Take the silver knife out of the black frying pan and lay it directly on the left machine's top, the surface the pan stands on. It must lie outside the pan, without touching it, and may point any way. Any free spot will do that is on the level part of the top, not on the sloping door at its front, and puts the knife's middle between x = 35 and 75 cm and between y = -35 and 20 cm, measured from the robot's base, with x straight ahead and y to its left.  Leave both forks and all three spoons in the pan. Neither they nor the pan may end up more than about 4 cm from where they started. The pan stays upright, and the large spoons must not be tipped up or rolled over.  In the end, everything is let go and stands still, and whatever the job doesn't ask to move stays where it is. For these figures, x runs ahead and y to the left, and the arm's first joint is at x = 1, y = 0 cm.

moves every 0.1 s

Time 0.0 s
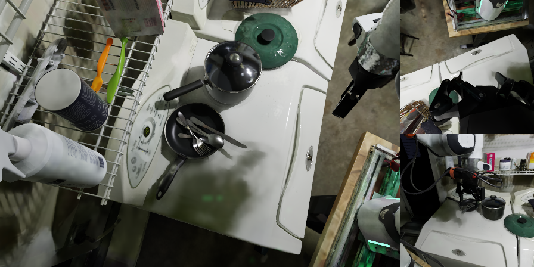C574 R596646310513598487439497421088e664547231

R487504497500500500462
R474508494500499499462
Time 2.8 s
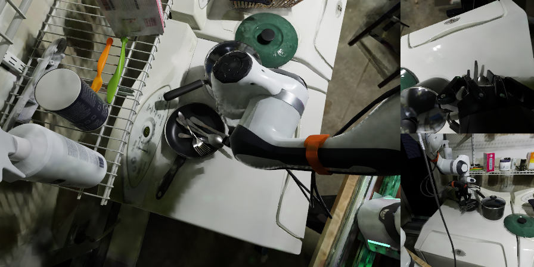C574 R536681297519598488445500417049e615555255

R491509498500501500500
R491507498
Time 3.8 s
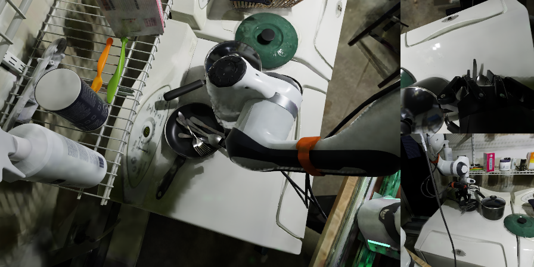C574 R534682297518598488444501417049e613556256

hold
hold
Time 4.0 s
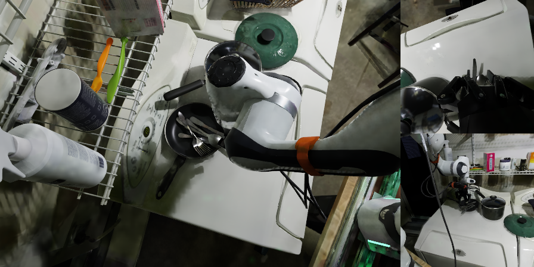C574 R534683297518598488444500417049e613556256

hold
hold
hold
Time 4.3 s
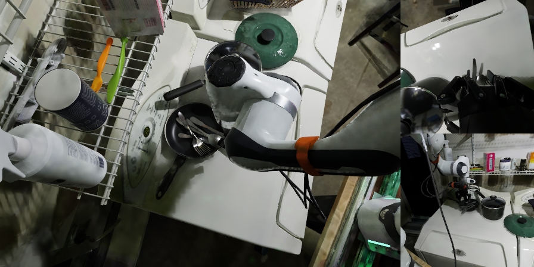C574 R534683297518598488444500417049e613556256

R501514502499500500488
R500526504499499500488
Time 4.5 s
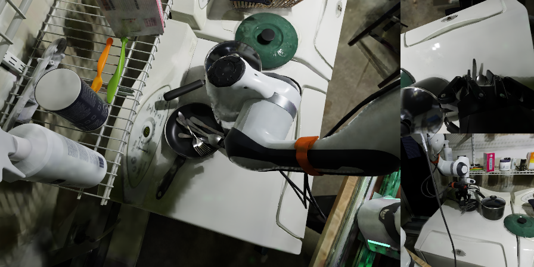C574 R534684297518598488444500417042e612557257

R500528504500499500491
R499532505
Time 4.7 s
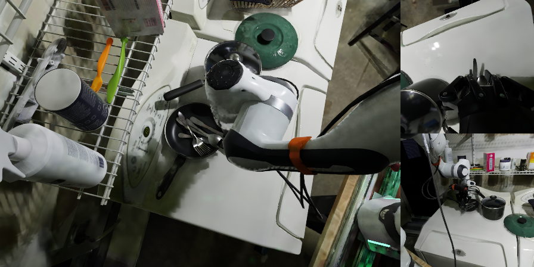C574 R534687297519597488444500417037e611558257

R500529504
R500525504
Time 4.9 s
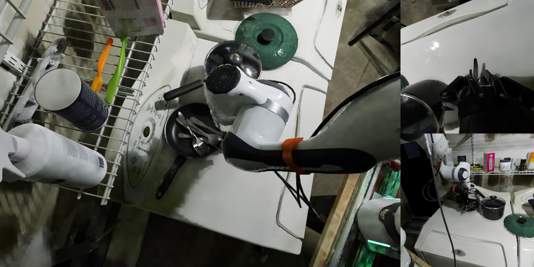C574 R533691297519597487444500417038e608559258

R500521504
R500514504
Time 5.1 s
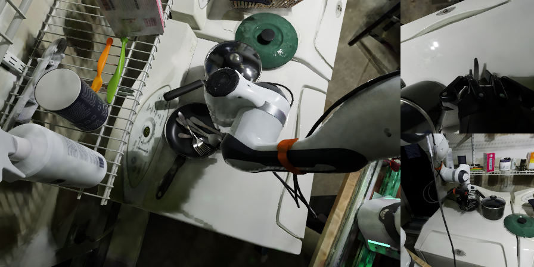C574 R533695297519597487444500417038e607561259

R500511504
R500509504
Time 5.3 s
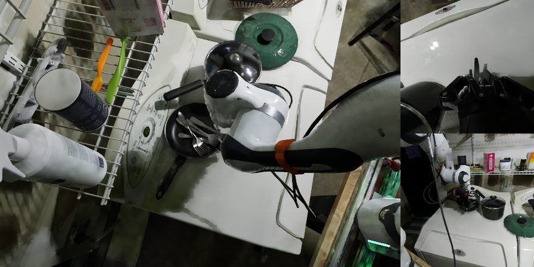C574 R533697297519597487444500417038e606561260

R500509504
R500510504
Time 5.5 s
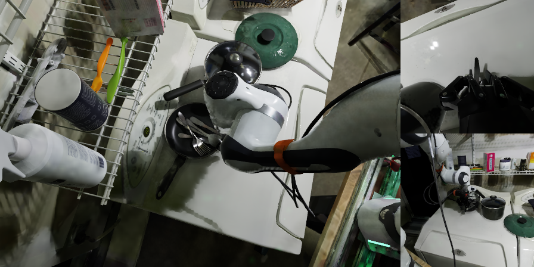C574 R533698297519597487444500417038e605562260

R500511504
R500511503
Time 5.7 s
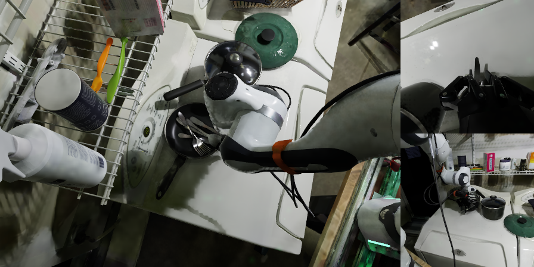C574 R533700297519597487444500417038e605562261

R500508503
R500504503
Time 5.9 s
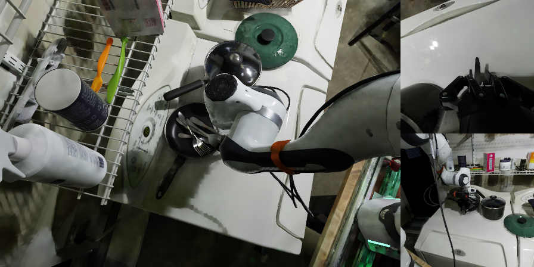C574 R533701297519597487444500417038e604563261

R500502503
R500500504
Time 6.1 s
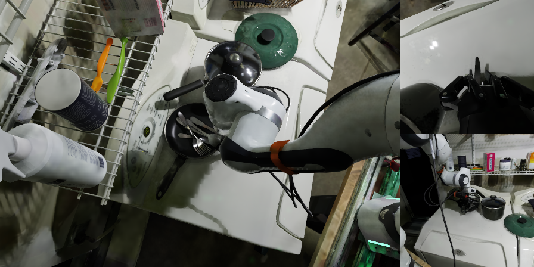C574 R533701297519597487444500417038e604563261

R500500503
R500500503
R501500503
